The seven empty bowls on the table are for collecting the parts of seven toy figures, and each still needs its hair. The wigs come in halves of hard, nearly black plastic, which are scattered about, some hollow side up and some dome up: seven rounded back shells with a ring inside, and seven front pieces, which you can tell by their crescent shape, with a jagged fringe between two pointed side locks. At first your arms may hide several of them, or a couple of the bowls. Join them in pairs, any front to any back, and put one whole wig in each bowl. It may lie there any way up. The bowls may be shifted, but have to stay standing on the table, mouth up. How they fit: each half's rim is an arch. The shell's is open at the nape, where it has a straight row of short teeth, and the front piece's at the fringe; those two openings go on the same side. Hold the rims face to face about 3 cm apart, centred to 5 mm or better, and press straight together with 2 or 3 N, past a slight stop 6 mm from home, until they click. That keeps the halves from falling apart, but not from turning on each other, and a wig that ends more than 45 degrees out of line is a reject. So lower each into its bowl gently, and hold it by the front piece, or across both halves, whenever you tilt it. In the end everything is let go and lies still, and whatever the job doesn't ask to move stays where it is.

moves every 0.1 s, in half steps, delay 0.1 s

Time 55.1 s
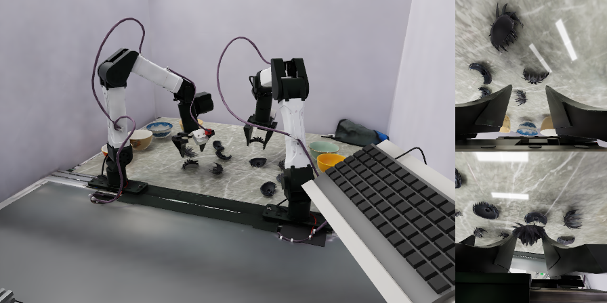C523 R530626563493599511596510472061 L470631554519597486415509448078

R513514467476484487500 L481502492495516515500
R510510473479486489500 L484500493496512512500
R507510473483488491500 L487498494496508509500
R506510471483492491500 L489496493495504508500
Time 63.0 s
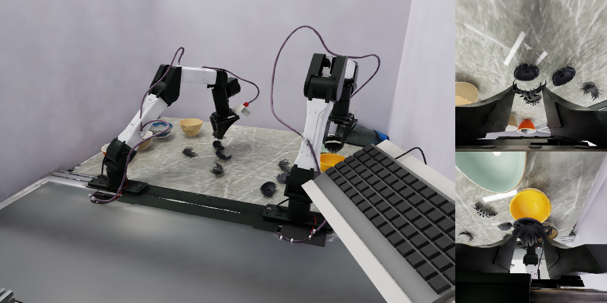C523 R596613538500600499586499450061 L493629600518598506533500405061

R501496502 L504492502
R498496501 L505492501
R500496500 L504494500
L504494500
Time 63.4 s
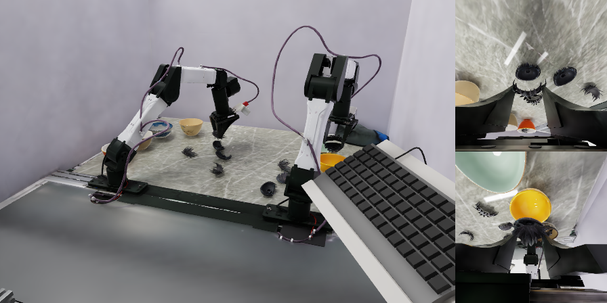C523 R596613538499600499586500449061 L493629600518598507533501406061

L502496499
hold
hold
hold
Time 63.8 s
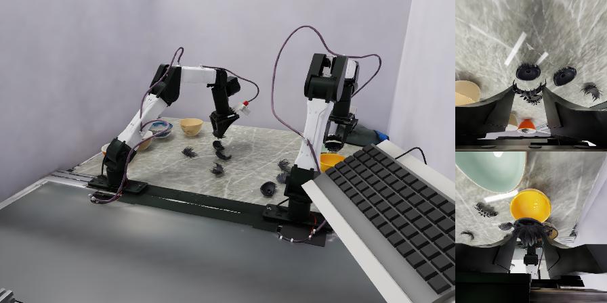C523 R596613538500600500586500449061 L493628601519598508533501406061

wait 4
R500510500 L500504500
R500522500 L498508501
R500550500 L497518502
R500580500 L494528501498502501500
R500594500 L493536500
R504594507 L492538498
R507578512505500497500 L492544498
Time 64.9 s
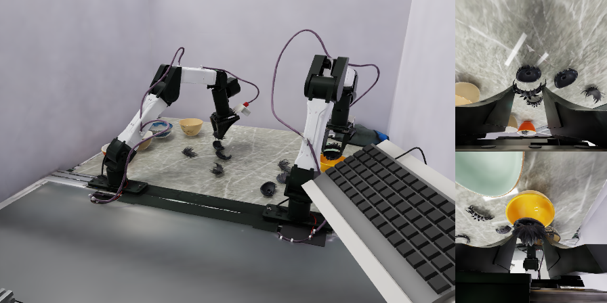C523 R595620537498600497586500449061 L494630601519598508533501406061

R507570512 L492550498
R505554509 L492552498
R503544505 L494552501
R501534502500500500514 L494548501
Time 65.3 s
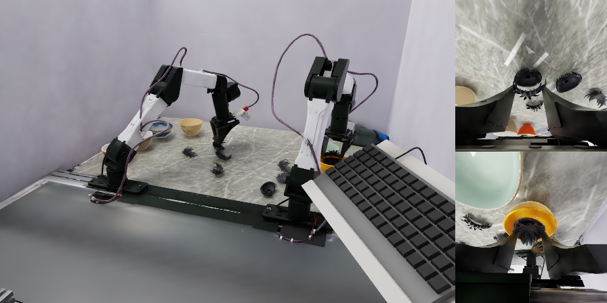C523 R596628538500600500586500449061 L493635601519598508533501406061

R499528498498500501510 L494542501
R497520495497500502508 L493536500
R496510493 L493534500
R495484491 L493534500
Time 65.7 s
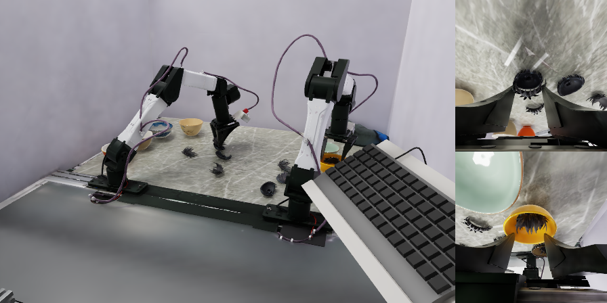C523 R596629539501600502586500449071 L494637601519598508533501406061

R495458491 L493534500
R490438483 L493530500
R483430475500498500500 L493526500
R477446465500496500507 L493508500
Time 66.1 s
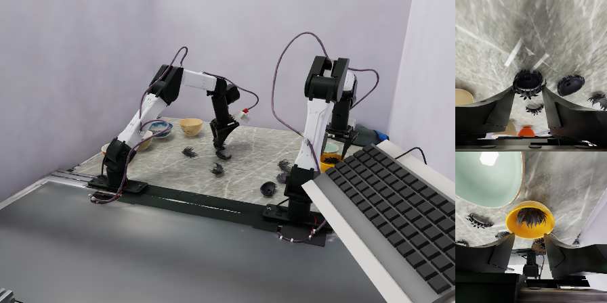C523 R596625539500600501586500449071 L493637601519598509533502406061

R476454463502496499507 L493494500
R482474474502496499506 L492468498
R485494479 L490442499
R488506484 L468424501496494505500
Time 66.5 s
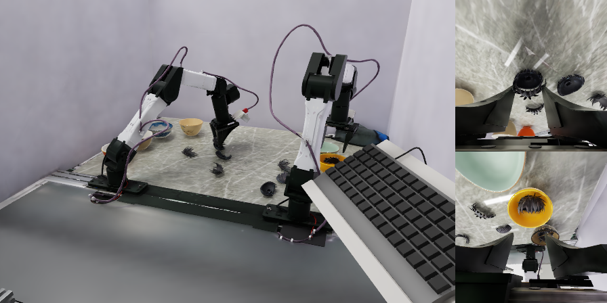C523 R595616536502600503587500450077 L493636601519598509533502406061

R489510486 L446420500496488505500
R490508487 L438442490492488507500
R492506491 L421442489493482509500
R495502496 L411438488495478508500
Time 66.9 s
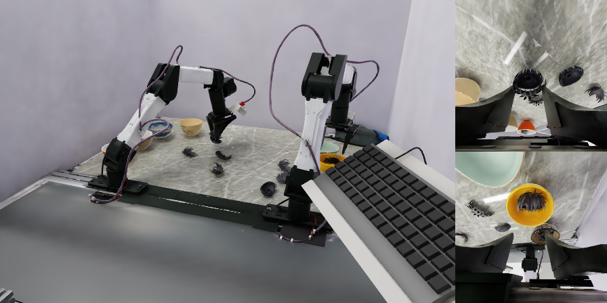C523 R594618534501600501587500451078 L489629603518598509537501407061

L399442483493472509500
L417452486494476506500
L416458487494474506500
L415462486492474507500
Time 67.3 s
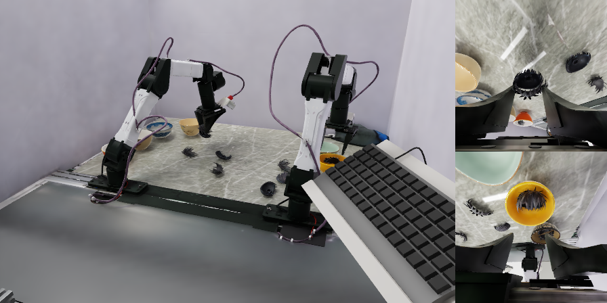C523 R593618534500600501587500451078 L478624603516598509546501411061

L404464483492472510500
L419462485494476506500
L416460485494476506500
L413460482494474506500
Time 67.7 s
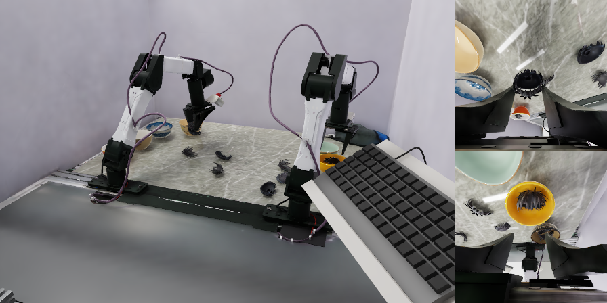C523 R593617534501600501587500451078 L465621604513599509557500418061

L404462480492472507500
L419466481492476507500
L416466480492476507500
L415466479491476508500
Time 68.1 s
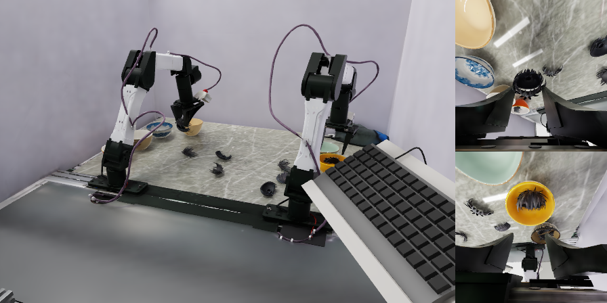C523 R593617534501600501587500451078 L453617605510599510566500425061

L404466476489472509500
L418468476490476506500
L416466476490476506500
L416466473490476506500
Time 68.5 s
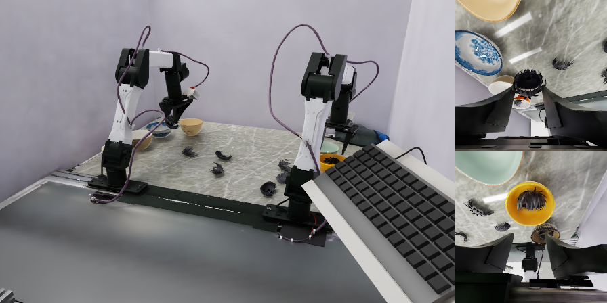C523 R593617534501600501587500451078 L441615606508599509575500434061

L407464474488474507500
L421468473490478506500
L419472474488476507500
L422472474490476506500
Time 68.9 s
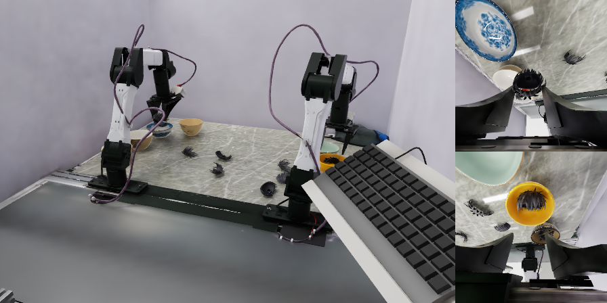C523 R593617534501600501587500451078 L430613606505600507582500442061

L420474475490474506500
L431474478491478505500
L443478478493480504500
L457484479493484504500
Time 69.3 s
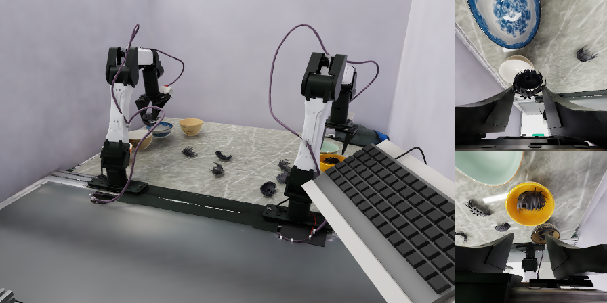C523 R593617534501600501587500451078 L418613605503600504588500453061

L463486480493484504500
L464490479493484504500
L469490479493486504500
L473492479492488502500
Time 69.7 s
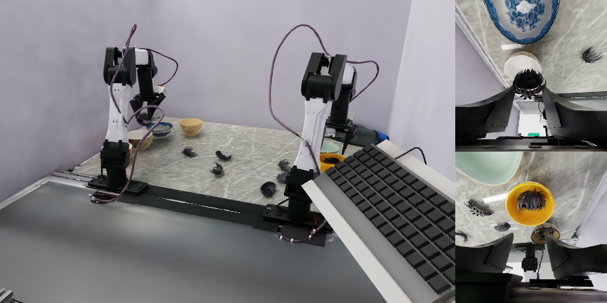C523 R593617534501600501587500451078 L413612606502600504591500459061

L481494479492490502500
L481496479492490502500
L481498479490490503500
L479500480490490503500
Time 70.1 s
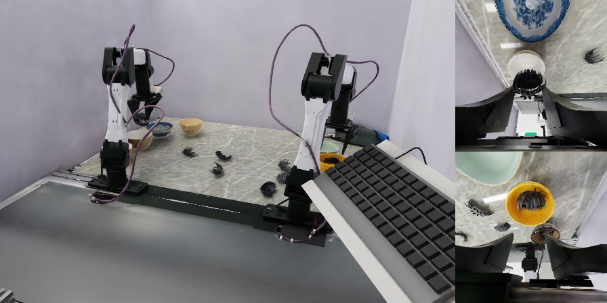C523 R593617534501600501587500451078 L410613606501600504593500462061

L483500480490490503500
L488500479492492502500
L492500479492494502500
L495500480491496501500
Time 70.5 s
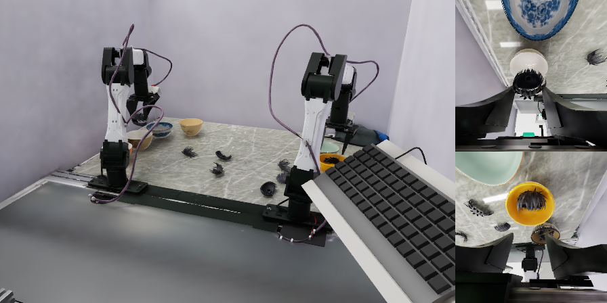C523 R593617534501600501587500451078 L408613606501600504594501465061

L494496482492496502500
L495496484494496501500
L495496484494496501500
L496496486494498501500
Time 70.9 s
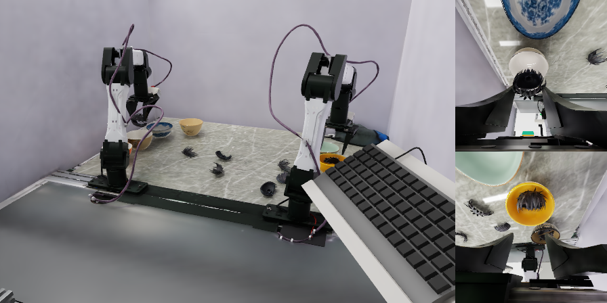C523 R593617534501600501587500451078 L408613605500600503594501466061

L497496488
L499496491
L501496497
hold
